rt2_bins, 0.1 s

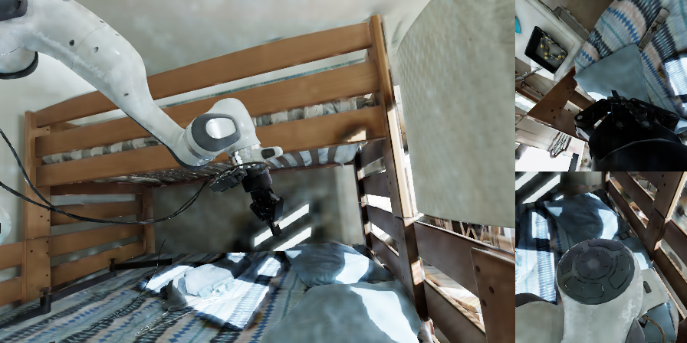R 547 158 409, 29 0 -96, -28 96 -9, 0. Camera 377 -393 502, 24 97 10, 97 -23 -9

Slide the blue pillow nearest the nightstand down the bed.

0 137 131 123 130 125 129 255
